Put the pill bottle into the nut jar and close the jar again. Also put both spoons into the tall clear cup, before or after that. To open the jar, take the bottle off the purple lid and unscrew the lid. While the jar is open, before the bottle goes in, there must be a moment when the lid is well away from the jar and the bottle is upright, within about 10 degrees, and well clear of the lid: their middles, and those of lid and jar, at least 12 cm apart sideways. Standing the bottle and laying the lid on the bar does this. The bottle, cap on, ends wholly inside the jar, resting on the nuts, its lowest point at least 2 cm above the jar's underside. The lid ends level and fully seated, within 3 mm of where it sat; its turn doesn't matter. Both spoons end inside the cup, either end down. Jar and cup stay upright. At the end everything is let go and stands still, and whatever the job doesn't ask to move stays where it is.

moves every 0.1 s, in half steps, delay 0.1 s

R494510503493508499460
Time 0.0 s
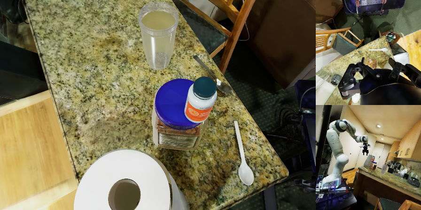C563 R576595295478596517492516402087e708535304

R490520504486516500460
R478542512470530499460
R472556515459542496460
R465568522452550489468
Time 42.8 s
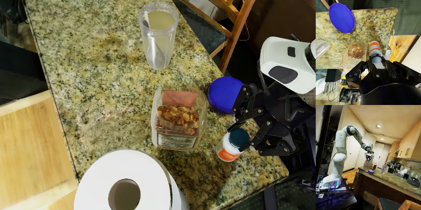C563 R539613289465592485540500408039e678532297

R479378516
R469390520
R458396526501502499490
R434426545500514497490
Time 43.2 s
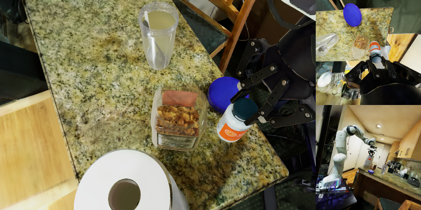C563 R532586294465592485540501408039e673533302

R417448554500522497490
R415496554501536499490
R423524548501550499490
R448530528503542500490
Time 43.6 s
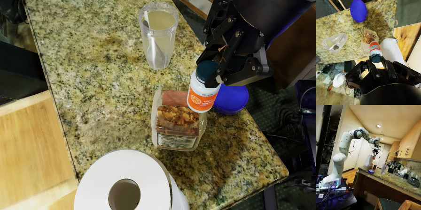C563 R517582304464593493518499402039e660534311

R462518516503528503490
R486504512501514501490
R497498503
R499496499
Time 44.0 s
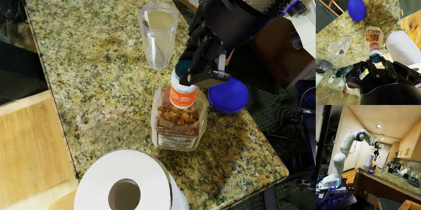C563 R511586308463593500501501400039e654536315

hold
hold
hold
hold
hold
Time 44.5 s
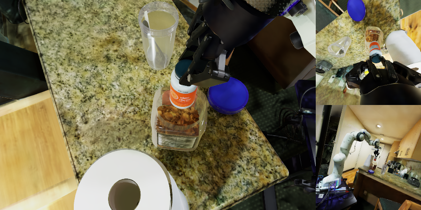C563 R511586308463593500501501400039e654536315

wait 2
R500520500
R497542500
R494574500
R492588500
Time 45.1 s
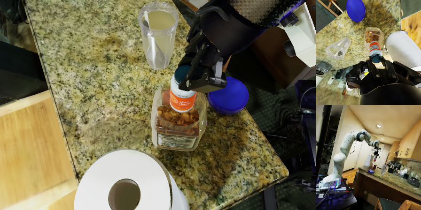C563 R511592307464593500501500400039e654537315

R493590502
R493586502
R496572501
R497562500
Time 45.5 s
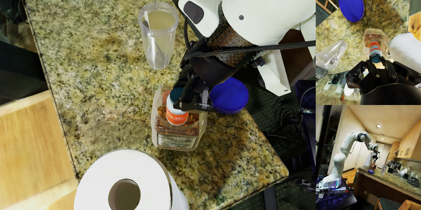C563 R510613308464593500501500400039e651538316

R499546501
R500540503
R499526501
R500518500
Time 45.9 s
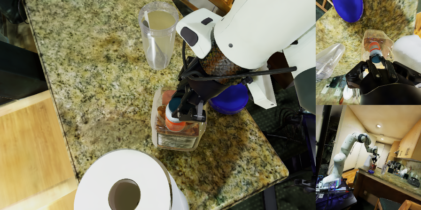C563 R509621308463593500501500400039e649539318

R500510500
R500506500
R500504500
hold
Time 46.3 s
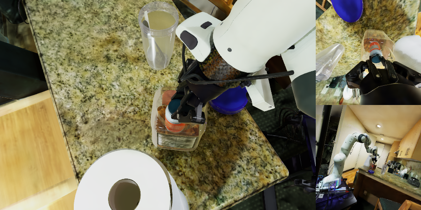C563 R509622308463593500501501400039e649539318

hold
hold
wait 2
R500500500500500500514
R500500500500500500509
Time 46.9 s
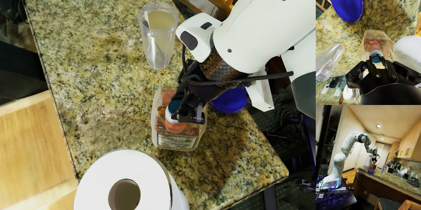C563 R509622308463593500501501400039e649539318

R500482500500500500509
R500464500
R507440504499500501500
R514432505496502501500
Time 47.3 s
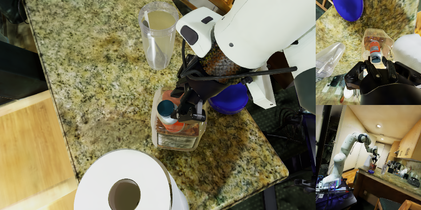C563 R509616308462592500500500400047e652538316

R540448528483508506485
R561470543472510509485
R584498562465512513488
R557504536476508510500
